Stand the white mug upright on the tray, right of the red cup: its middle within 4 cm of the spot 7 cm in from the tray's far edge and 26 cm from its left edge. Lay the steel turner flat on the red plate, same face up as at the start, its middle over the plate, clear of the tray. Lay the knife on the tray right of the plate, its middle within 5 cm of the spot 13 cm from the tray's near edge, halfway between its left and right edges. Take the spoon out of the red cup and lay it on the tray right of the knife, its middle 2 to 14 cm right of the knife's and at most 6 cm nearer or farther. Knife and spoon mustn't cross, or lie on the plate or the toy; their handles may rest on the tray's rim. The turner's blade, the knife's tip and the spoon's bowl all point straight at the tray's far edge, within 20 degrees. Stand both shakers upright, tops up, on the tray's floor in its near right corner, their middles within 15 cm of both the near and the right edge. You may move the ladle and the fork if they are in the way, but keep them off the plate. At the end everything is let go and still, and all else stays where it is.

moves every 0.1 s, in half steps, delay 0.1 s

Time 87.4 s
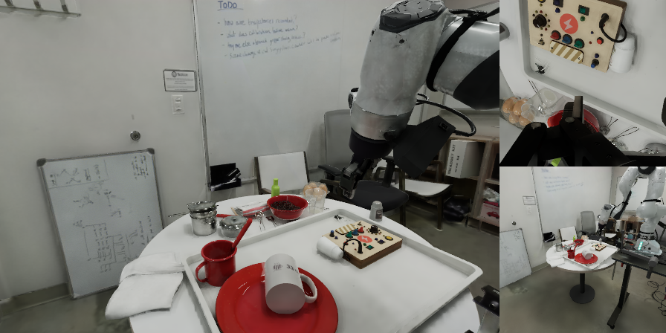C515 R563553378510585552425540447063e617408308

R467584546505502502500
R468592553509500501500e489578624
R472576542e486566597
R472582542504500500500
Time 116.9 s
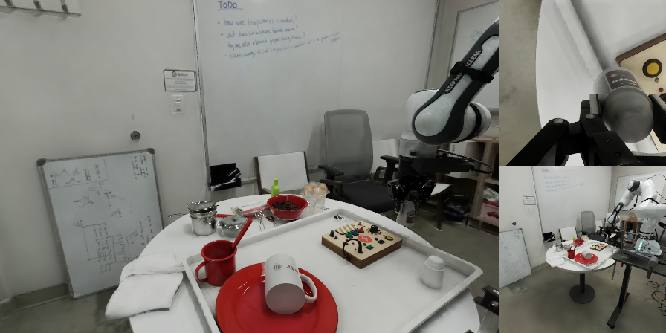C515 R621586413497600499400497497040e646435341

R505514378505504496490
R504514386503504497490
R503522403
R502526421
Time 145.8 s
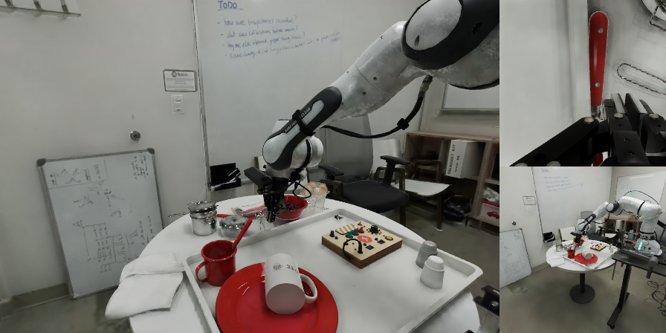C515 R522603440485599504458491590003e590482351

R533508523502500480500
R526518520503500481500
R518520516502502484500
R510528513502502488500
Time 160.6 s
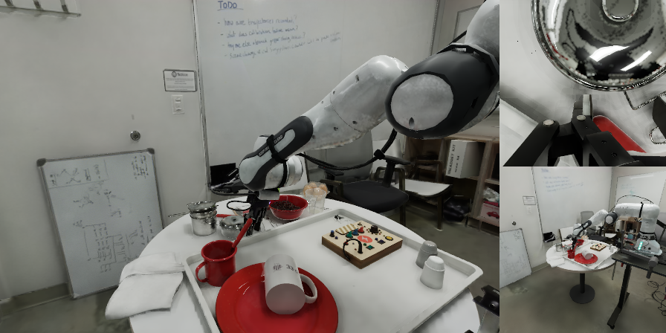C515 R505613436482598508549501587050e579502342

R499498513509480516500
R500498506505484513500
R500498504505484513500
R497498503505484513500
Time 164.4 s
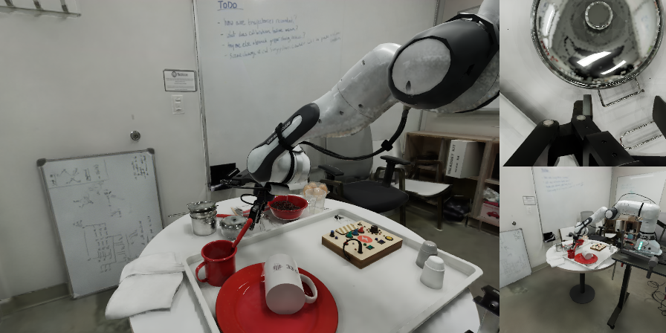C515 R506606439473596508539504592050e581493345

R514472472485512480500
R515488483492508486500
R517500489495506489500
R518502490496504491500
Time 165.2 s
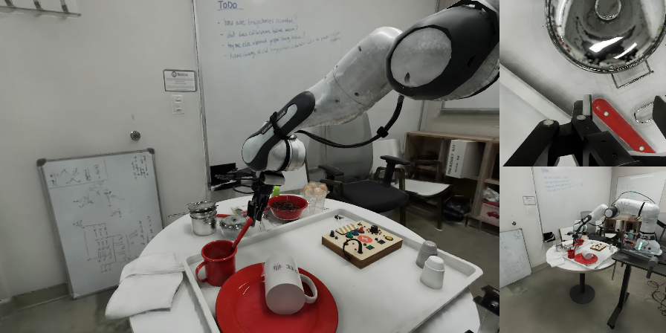C515 R507603436480598502545507589050e579489344

R504496498
R504496498
hold
hold
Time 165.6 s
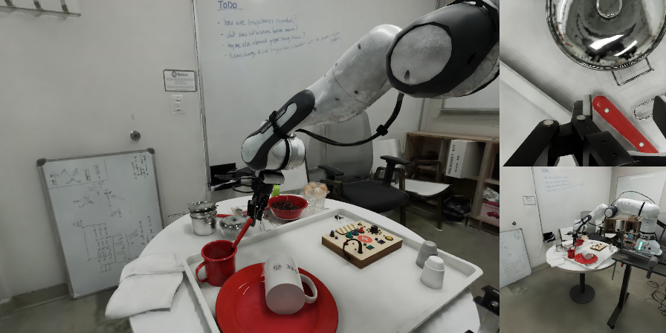C515 R507602436482598502545506589050e579488344

hold
hold
hold
hold
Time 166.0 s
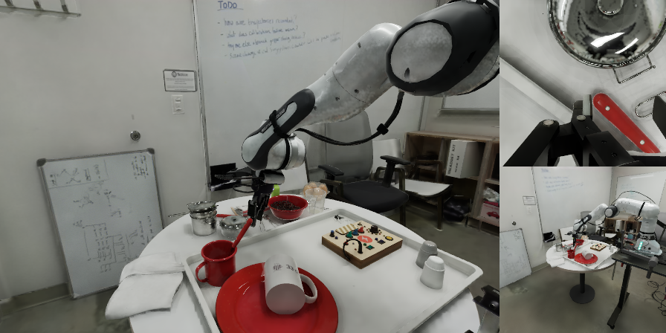C515 R508602435482598502545506589050e579488344

R496504502502486504488
R494506500502472506488
R491510499504460509490
R490514498502456510500
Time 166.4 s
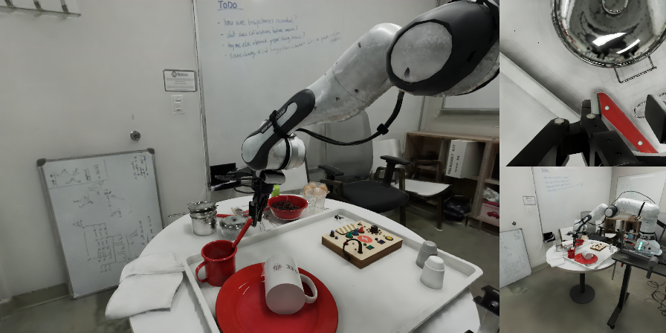C515 R507602435481598502537505593038e580488345

R491522499501468508500
R492528501500480506500
R489532505500488506500
R485534506500492506500
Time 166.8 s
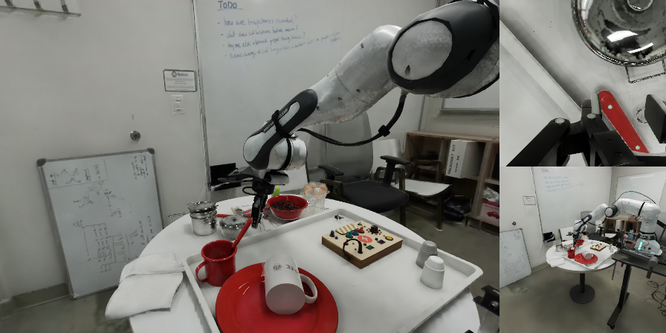C515 R508604434480598499526506596038e581489345

R483536507502494506500
R486534508503496507500
R486528508502496506500
R485526511503496507500
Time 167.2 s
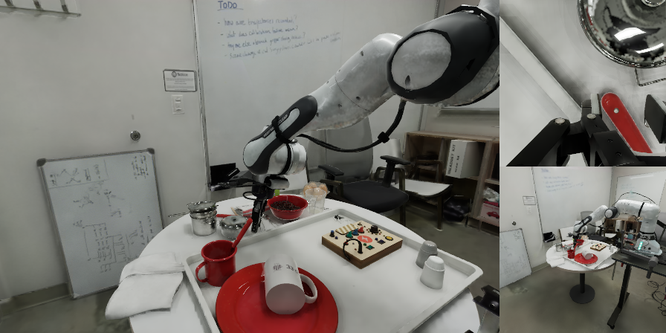C515 R507607433480598499525507597038e581492345

R485528511503496507500
R484526509502496506500
R486528508502496506500
R485530506502496506500
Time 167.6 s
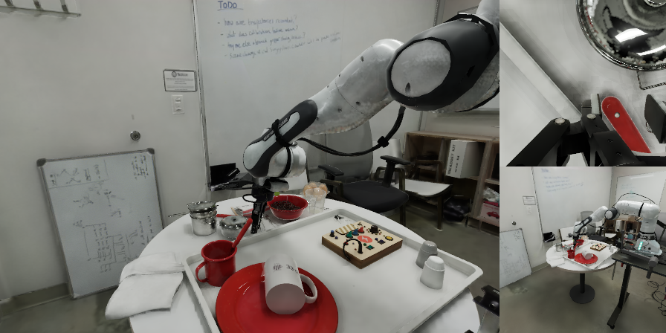C515 R507608433480598499525506597038e581494345

R487526505502496506500
R487522505502496506500
R489516505502496504500
R489514505502496504500
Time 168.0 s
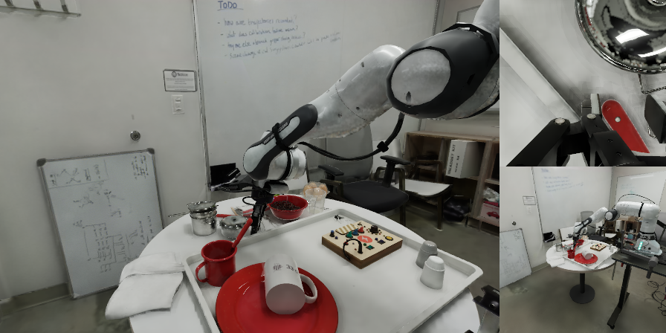C515 R507610433479598499525506597038e581497344

R489514505502496504500
R489512505502496504500
R490512506502496504500
R492506506
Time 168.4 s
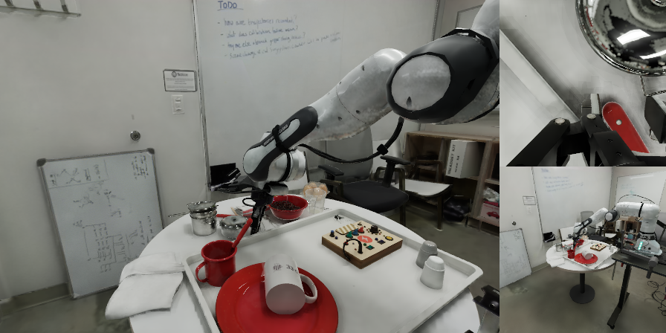C515 R506611433479598499525506597038e581499344

R492500508
R494498507
R494498507
R494498507
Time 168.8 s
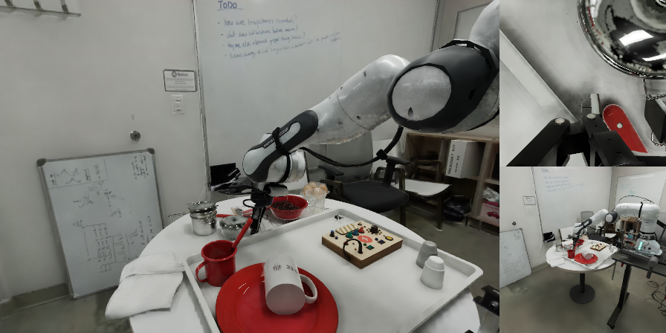C515 R506612433479598498523507597038e581502343

R494498507
R494498507
R495496509504498505500
R498494512505496507500
R500494515506492508500
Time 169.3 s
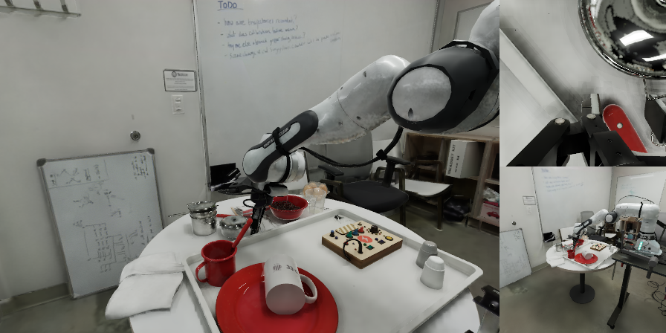C515 R506612433479598498522507597038e581502343

R503494516508490510500
R504494520508488510500
R506496524511486511500
R506496526512482512500
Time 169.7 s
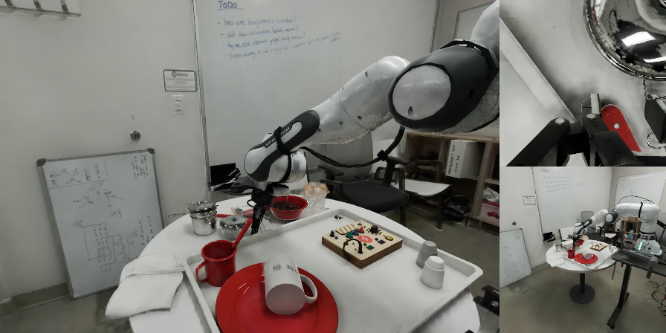C515 R506612434477597498516506599038e582502344

R505496528514478512500
R500500500500500500500
R500500500500500500500
hold
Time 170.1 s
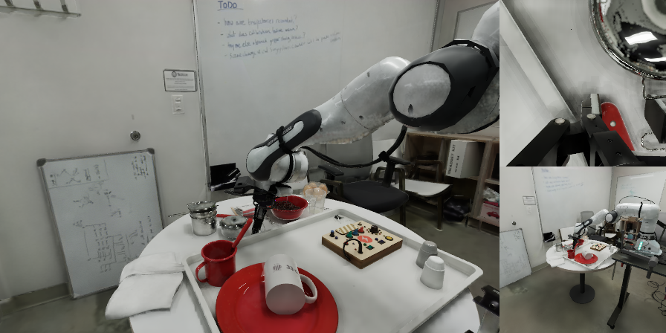C515 R506612434475597497509505599038e583502344

hold
R500496500
R500492500
R499492503505506496500
R498494505509506496500
R497494508511506495500
R498494510512506497500
R502494510511504500500
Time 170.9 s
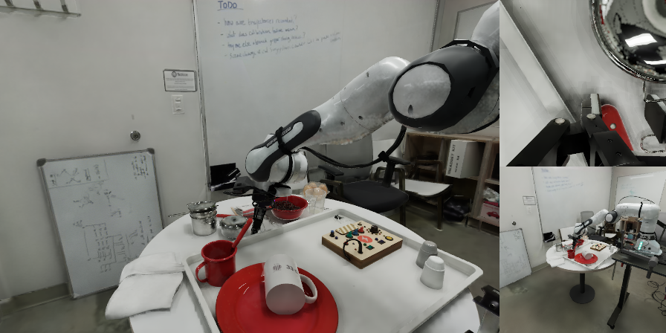C515 R505612434475597499509503600038e582502344

R505494513511504500500
R508492514509502501500
R509492516510498502500
R510492518510494502500
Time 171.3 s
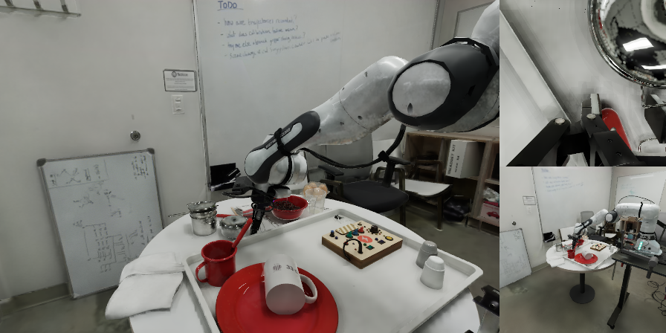C515 R505612435475597501509502600038e582502344

R500500500500500500500
hold
hold
hold
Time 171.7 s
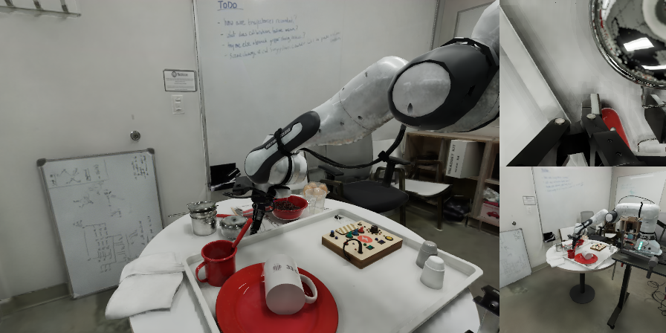C515 R505612435475597501507501600038e582502344

R499496498500502500488
R500494496500502500488
R500494496500502500464
R500496494500502500473
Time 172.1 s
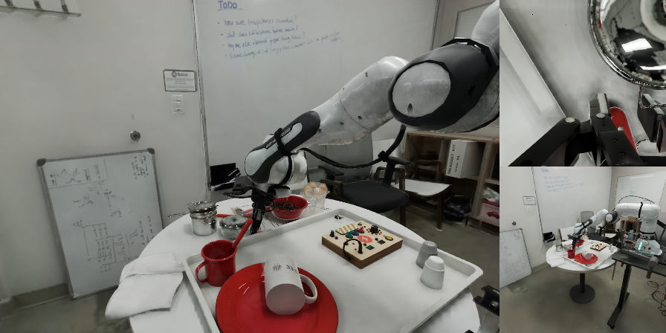C515 R505612435475597501507501600026e582502344

R500496494500502500474
R501496493498502501483
R501496493498502501484
R501496493498502501484
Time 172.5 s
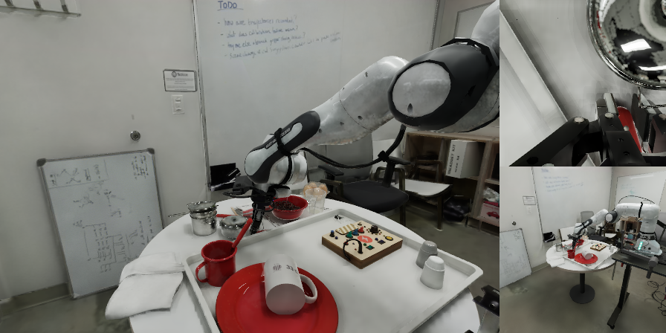C515 R505612435475597501507501600017e582502344

R501496493
R501496493
R501496493
R501496493
R500492494
R500486494
R499484498501500502490
R497480503503500503490
R497480508506498504490
R497478512509496505490
R497478512508496503490
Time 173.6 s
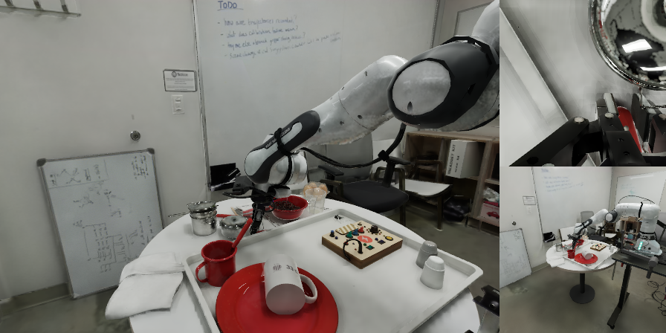C515 R505612435474597502506500600017e582501344

R498478512506498504490
R500480511
R500478511
R500478511
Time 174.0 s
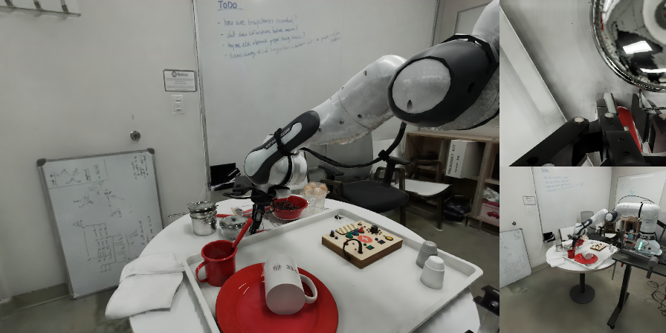C515 R504612435474596502505499600017e582500344

R500480511
R501480508
R502484504
R501490497
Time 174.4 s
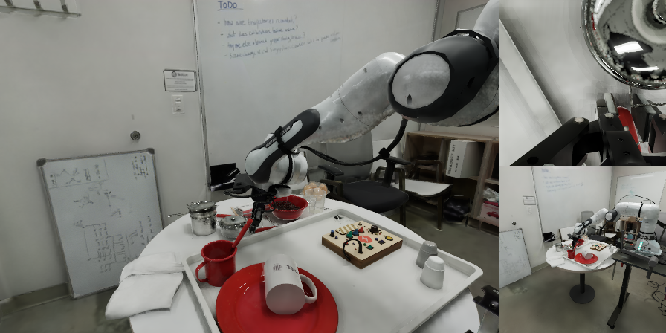C515 R504610437472596505505497600017e582499345

R500498496
R500504494
R500506496
R500506500
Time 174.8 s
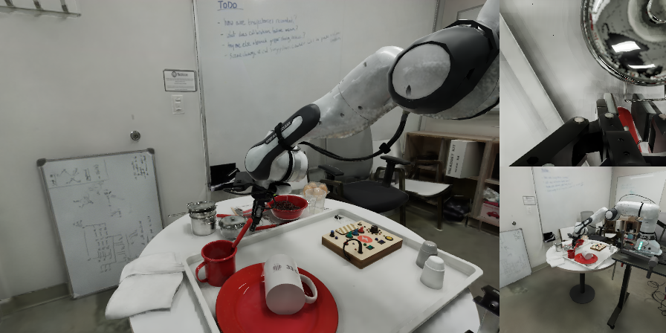C515 R504609436472596504505497600017e582496345

hold
hold
hold
hold
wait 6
